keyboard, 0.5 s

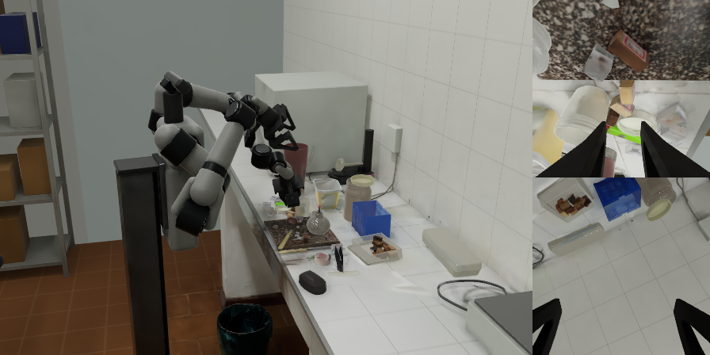R 78 431 1521, 70 63 33, -6 -41 91, 89. L 83 735 1763, 10 93 35, -98 15 -10, 27. Camera 814, 0 34 94, 100 0 0

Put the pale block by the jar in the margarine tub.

L> d2 f30 w11
